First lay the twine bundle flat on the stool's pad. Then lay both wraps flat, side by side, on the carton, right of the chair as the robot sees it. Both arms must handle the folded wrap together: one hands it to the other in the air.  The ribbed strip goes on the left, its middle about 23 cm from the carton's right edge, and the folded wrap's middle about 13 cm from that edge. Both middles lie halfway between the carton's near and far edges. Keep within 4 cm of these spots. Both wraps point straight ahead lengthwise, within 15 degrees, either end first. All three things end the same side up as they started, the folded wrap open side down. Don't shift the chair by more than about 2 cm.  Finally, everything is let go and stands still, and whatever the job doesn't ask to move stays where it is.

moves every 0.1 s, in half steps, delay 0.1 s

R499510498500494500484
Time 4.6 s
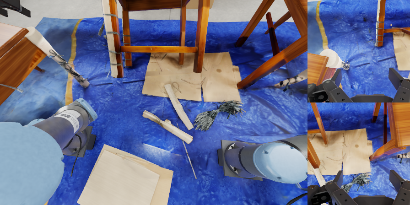C569 R620565331505589545599500489087 L378563358509588547599498486088

R497522497498486501484
R495540494498474501485
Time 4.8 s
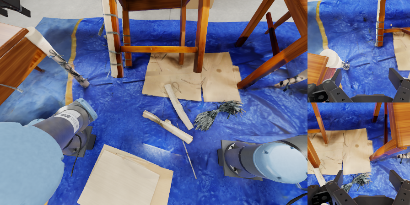C569 R619567330503589545600501492072 L378563358509588547599498486088

R491550491497468499500
R490568487496458500500
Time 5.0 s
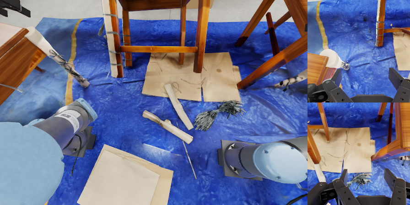C569 R619571330499590544600501502072 L378563358509588547599498486088

R487576486495452498500
R489590485495444498500
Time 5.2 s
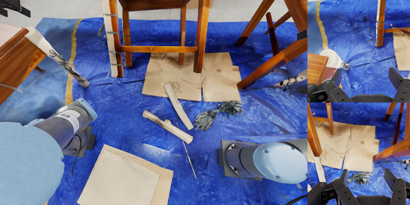C569 R618578328492590542599501516072 L378563358509588547599498486088

R486596484495440498500
R485602483495436498500
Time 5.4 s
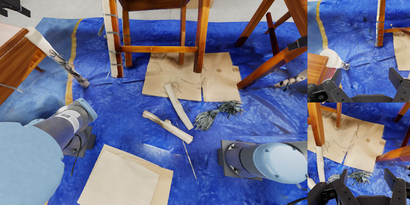C569 R616586327486591539594500535072 L378563358509588547599498486088

R484602481495436498500
R484602481494436496500
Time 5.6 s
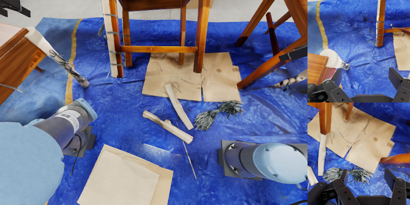C569 R615596325479592533585500553072 L378563358509588547599498486088

R487602482494436496500
R485602483495436494500
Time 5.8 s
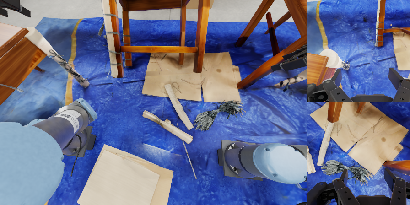C569 R613605324474593527573501569072 L378563358509588547599498486088

R487604482497436495500
R484602481497436495500
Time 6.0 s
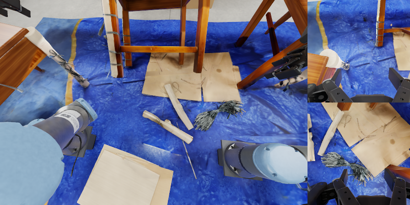C569 R612614322471594520557500582072 L378563358509588547599498486088

R486604480497436495500
R486604480497436495500
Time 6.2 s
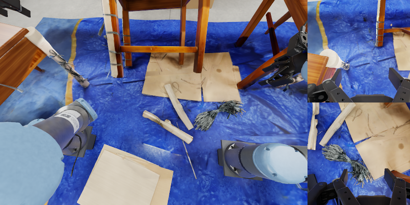C569 R611623320469594513539500592072 L378563358509588547599498486088

R486604480497436495500
R485604483499436494500
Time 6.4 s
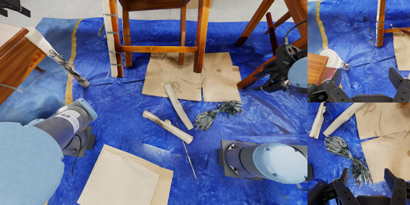C569 R610633318468595506520500598072 L378563358509588547599498486088

R485604483501436493500
R485604483501438493500
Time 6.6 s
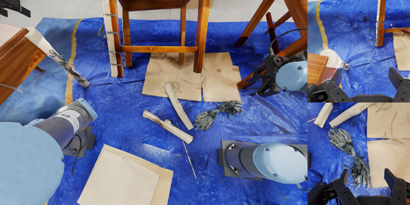C569 R608642317470595500500500600072 L378563358509588547599498486088

R487600482499442494500
R485596483500452496500
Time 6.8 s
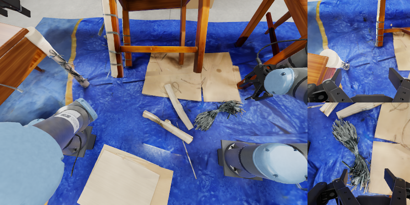C569 R607651315472596495481500598072 L378563358509588547599498486088

R486592484500458496500
R485584487501472497500
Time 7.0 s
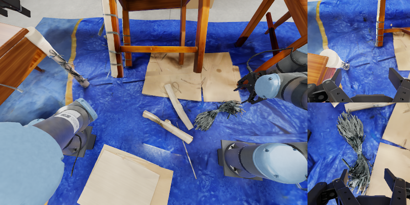C569 R605662313475596491466500594072 L378563358509588547599498486088

R484578490501482497500
R485564491502494499500
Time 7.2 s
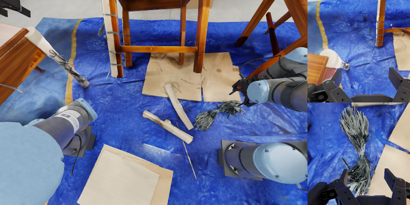C569 R604667313476597490462500593072 L378563358509588547599498486088

R486556493
R494530496
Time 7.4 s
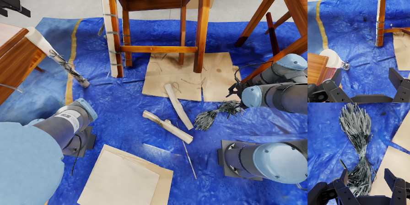C569 R603672312476597490461500592072 L378563358509588547599498486088

R497514499
hold
